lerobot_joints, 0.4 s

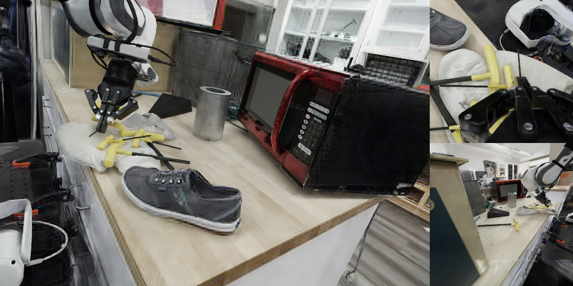R joints 2 -5 5 -149 -28 107 -30, 291 -75 67, -45 -52 -73, -79 61 4, 4. Camera 133 -659 304, 61 70 -38, 79 -59 19
{"j1.pos": 1.7, "j2.pos": -4.8, "j3.pos": 5.2, "j4.pos": -148.8, "j5.pos": -28.2, "j6.pos": 107.2, "j7.pos": -29.6, "grip.pos": 5}

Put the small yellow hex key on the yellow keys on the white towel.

{"j1.pos": 1.4, "j2.pos": -5.4, "j3.pos": 5.2, "j4.pos": -149.9, "j5.pos": -29.1, "j6.pos": 110.3, "j7.pos": -27.6, "grip.pos": 0}
